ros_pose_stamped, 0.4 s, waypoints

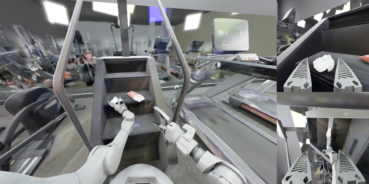R 404 -85 896, 86 50 -9, -7 -5 -100, 118. L 745 293 777, 80 60 -3, 60 -80 -1, 119. Base. Head 0 30. Camera 43 25 1288, 87 0 -50, 0 -100 0
right_pose: {position: {x: 0.4038, y: -0.0849, z: 0.8962}, orientation: {x: -0.639, y: 0.366, z: -0.340, w: 0.585}}
right_gripper: {position: 0.1184}
left_pose: {position: {x: 0.7455, y: 0.2928, z: 0.7768}, orientation: {x: -0.681, y: -0.225, z: -0.659, w: 0.224}}
left_gripper: {position: 0.1188}
base: {forward: 0.0000, left: 0.0000, turn_left: 0.000}
head: {pan: 0.000, tilt: 0.524}

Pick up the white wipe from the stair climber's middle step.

right_pose: {position: {x: 0.4037, y: -0.0848, z: 0.8961}, orientation: {x: -0.639, y: 0.366, z: -0.340, w: 0.585}}
right_gripper: {position: 0.1183}
left_pose: {position: {x: 0.7456, y: 0.2955, z: 0.7777}, orientation: {x: -0.679, y: -0.226, z: -0.661, w: 0.226}}
base: {forward: -0.0003, left: 0.0002, turn_left: 0.000}
